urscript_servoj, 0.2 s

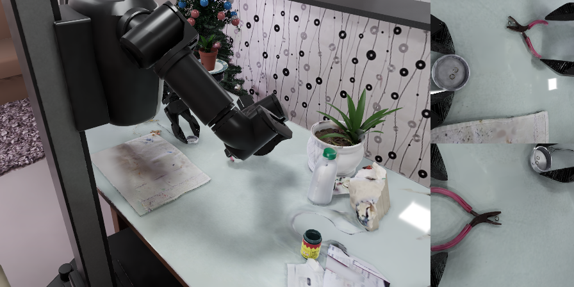R joints -33 -43 61 -101 -12 34 43, 386 -61 13, 5 57 -82, 100 -10 0, 91. L joints 8 47 -24 -108 -2 14 -54, 294 126 12, 5 -70 -71, -100 -8 0, 48. Camera -358 -986 803, 48 70 -53, 82 -57 0
servoj([-0.5751, -0.7449, 1.0592, -1.7581, -0.2093, 0.5939, 0.7551]) # right
rq_move(3) # right
servoj([0.1393, 0.8121, -0.4129, -1.8846, -0.0263, 0.2406, -0.9456]) # left
rq_move(123) # left

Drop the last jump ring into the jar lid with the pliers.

servoj([-0.5799, -0.7392, 1.0625, -1.7414, -0.2045, 0.5783, 0.7593]) # right
rq_move(5) # right
rq_move(145) # left
